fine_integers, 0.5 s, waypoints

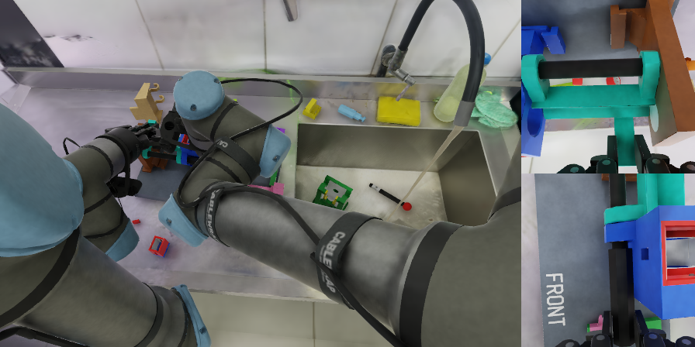R 457 176 347, 19 11 -98, 98 -11 18, 21. L 513 333 400, 80 -8 -59, 10 99 1, 18. Camera 73 10 1020, 47 8 -88, 9 -100 -4
45750,17602,34698,22831,20642,3300,2063,51260,33288,39977,1150,21996,-511,1761

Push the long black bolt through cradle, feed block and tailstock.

45681,18399,34698,22811,20682,3282,0,51332,33254,40023,1185,21877,-515,0
